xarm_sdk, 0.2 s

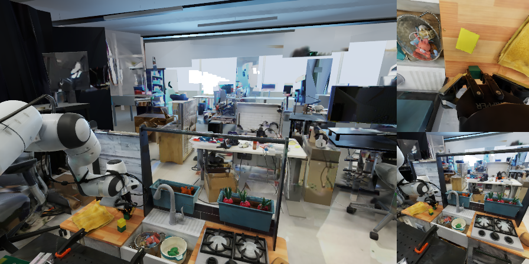R 646 213 128, 14 1 -99, -15 99 -1, 29. Camera -38 -477 840, 90 36 -26, 37 -93 0
arm.set_servo_cartesian([646.3, 212.9, 128.3, -179.4, 7.8, -171.5])
arm.set_gripper_position(278)

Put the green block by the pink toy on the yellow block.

arm.set_servo_cartesian([640.6, 212.8, 153.6, -179.9, 7.6, -174.4])
arm.set_gripper_position(0)
